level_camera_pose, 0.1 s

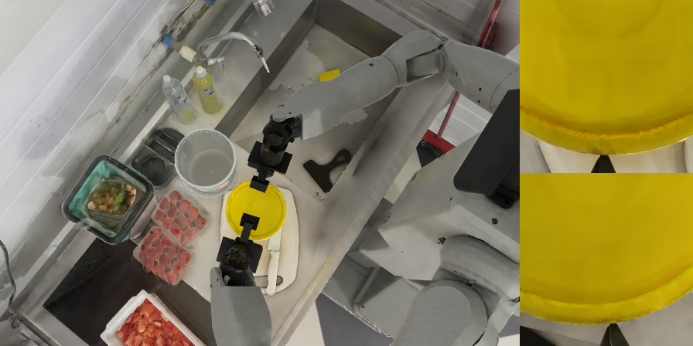R 15 1170 248, -16 92 -36, -93 -2 36, 0. L -40 1172 67, 11 92 37, 95 1 -30, 0. Camera 1499, 0 98 21, 100 0 0
R504792312484592464407498536000 L490793267511592537595501470000

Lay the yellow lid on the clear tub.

R503779310485591461405498532000 L491778268510591540596502471000
